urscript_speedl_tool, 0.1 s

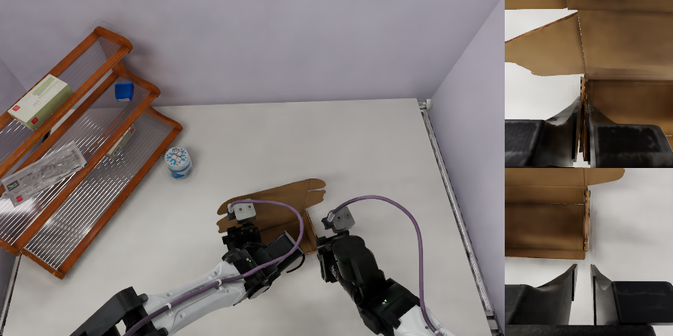R 174 844 222, -25 66 71, 95 1 32, 21. L -18 873 250, -23 66 72, 96 1 29, 8. Camera 918, 1 89 46, 100 -1 0

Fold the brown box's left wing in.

speedl(in_tool([-0.011, 0.000, 0.028, 0.00, 0.03, 0.02]), a=5) # right
rq_move(192) # right
speedl(in_tool([0.000, 0.000, 0.000, 0.00, 0.00, 0.00]), a=5) # left
rq_move(255) # left
